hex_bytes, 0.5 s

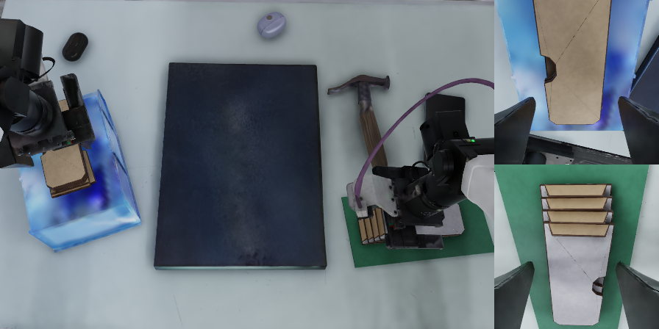R 268 841 253, -33 94 -3, -8 1 100, 83. L -292 706 327, -11 94 32, 94 0 33, 84. Camera 880, 0 92 39, 100 0 0

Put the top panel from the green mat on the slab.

8087FD80780080080002E889B617CF5997DF84304F
